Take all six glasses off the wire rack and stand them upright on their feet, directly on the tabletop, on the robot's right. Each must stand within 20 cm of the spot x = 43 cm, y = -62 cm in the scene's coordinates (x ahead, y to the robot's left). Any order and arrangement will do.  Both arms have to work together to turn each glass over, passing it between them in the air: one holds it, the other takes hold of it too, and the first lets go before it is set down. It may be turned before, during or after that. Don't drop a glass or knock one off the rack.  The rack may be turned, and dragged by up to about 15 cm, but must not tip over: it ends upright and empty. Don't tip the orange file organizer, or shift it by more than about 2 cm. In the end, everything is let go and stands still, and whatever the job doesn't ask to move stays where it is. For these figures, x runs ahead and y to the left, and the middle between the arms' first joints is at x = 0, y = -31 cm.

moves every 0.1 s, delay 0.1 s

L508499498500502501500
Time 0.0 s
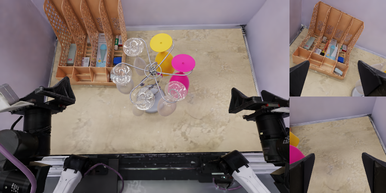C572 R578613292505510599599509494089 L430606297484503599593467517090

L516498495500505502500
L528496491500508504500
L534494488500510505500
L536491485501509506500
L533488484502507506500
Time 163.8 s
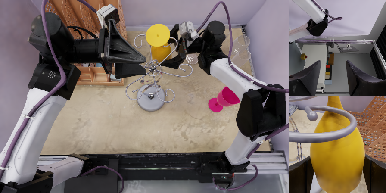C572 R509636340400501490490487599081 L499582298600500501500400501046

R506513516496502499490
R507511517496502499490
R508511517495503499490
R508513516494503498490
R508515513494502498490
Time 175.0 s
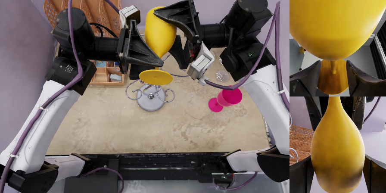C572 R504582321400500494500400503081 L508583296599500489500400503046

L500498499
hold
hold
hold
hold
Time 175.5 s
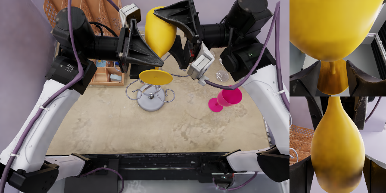C572 R504582321400500494500400503081 L508582296599500488500400500046

hold
L500500500499500500460
L500500500499500500460
L499500500499500500466
L499499500499500500491
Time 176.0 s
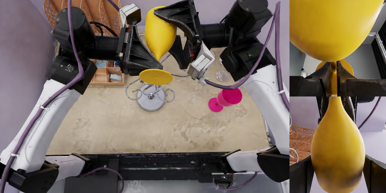C572 R504581321400500494500400503081 L509582295599500488500400500009

L499499500499500500492
L500499500499500500492
R500500500500500500514
R500500500500500500509
R500500500500500500509
hold
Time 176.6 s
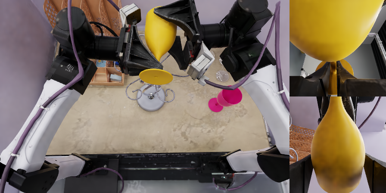C572 R504581321400500494500400503088 L509582295599499488499400500009

hold
hold
hold
R510500501500503500500
R520500502500505500500
R533499500500509500500
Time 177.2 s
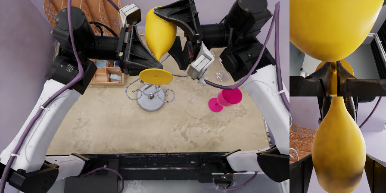C572 R504582321400500494499400503088 L509582295599500488500400501009

R546494498500512501500
R545492497499512501500
R544493495495513501500 L491499500503500500491
R542492494491515502500 L482500502
R535494494491513502500 L481500502
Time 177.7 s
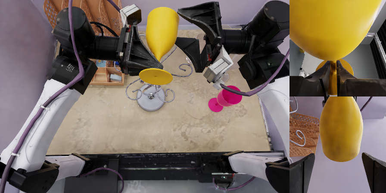C572 R519584322400501508500400506089 L508582295599500487500400501009

R538493493488515503500 L478501502503498500492
R540495493485517504500 L479502499506496500492
R544499495482519505500 L498505495511493500492
R546500495481520506500 L517509492515491501492
R535499496484515505500 L525511494512491502492
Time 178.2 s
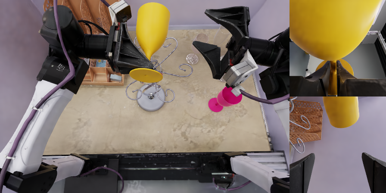C572 R534583320404500527505402519089 L503582296600499490499400492009

R532501496483514506500 L535516498512489503492
R531503497483514506500 L538519504512487504492
R531505498483514507500 L537519507512486504492
R532503496484515507500 L540520507513486505492
R532502494485515508500 L541520510514485505492
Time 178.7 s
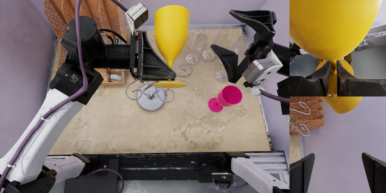C572 R547583320410500543515407532089 L517584292600501498501404473009

R531502495485514508500 L539520512513485505492
R532503495485515509500 L542522514514485506492
R532503495485515510500 L542522516515485507492
R530504496486514510500 L539519515515485506492
R531503495486515511500 L539519512516485507492
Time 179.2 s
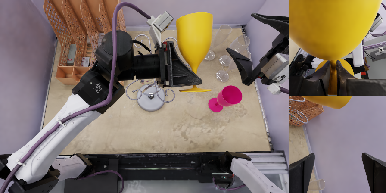C572 R559583318419500558529414541089 L533590291599505509509410457009

R532502495486515511500 L539521511517485507492
R530503495487514511500 L535517511516486506492
R531503495488515512500 L535521509516485507492
R532503494488515513500 L535522509517484507492
R529502495489514512500 L530517508516485506492
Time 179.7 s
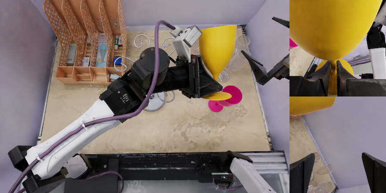C572 R570584318430501571546423545089 L548598290597511522522420444009

R530501494489514512500 L530518506518485505492
R530501494489514513500 L529519507519484505492
R526500495491513512500 L524515508518485504492
R522498494493512511500 L523524506518485505492
R517497494495510510500 L521533507518485507492
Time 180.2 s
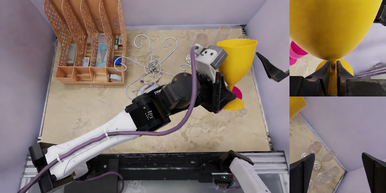C572 R582586317443502582562436545089 L560605287593513535535435433009

R515497494496508508500 L516533508516486506492
R511498496497506506500 L513542508515487507492
R506498497498504504500 L509547510515487507492
R502498498499502503500 L507547511516487507492
R502498498499502502500 L504548511515489506492
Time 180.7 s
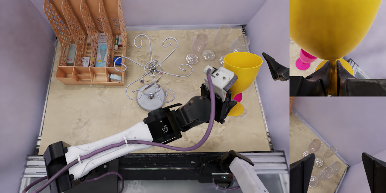C572 R586586316448501586569442543089 L566618287587514548548451427009

R502498498 L501548512515490505492
R502498498 L497547514515491504492
R502498498 L496533512511492502492
R501497498 L496531512511494501492
R500497498 L495531513511495501492
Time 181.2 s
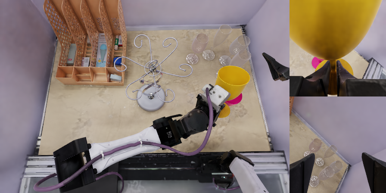C572 R587586316449502586570443542089 L566637289581514557558467425009

R499497499 L493539514512495501492
R499498499 L494535513509496502492
L492537516508495502492
R500498500 L492533520509496501492
R499498500 L490536523510495500492
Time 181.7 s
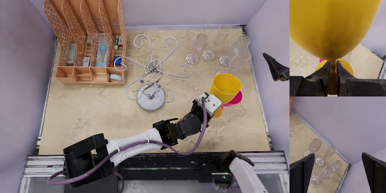C572 R587586315450502587571444542089 L566649291580510559560478423009

L490533521508496501492
L490535524508496502492
L491532526509496501492
L492534529510497501492
L492531524507497501492
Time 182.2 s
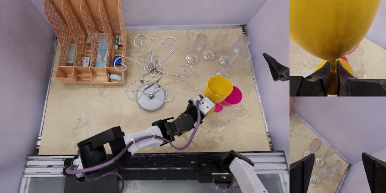C572 R587586315450502587571444542089 L565661298578506562563487423009

L493533524507498502492
L496530524508499501492
L498532527509499500492
L498526524507499500492
L499521522506499499492
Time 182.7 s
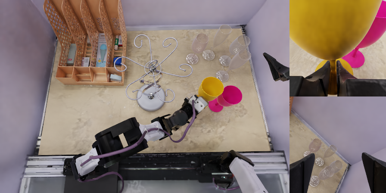C572 R587586315450501587571443542089 L563677306576506564565496424009

L501512518506500497492
L503509518506500496492
L501512516505500497492
L498515512503499498492
L498511509502499498492
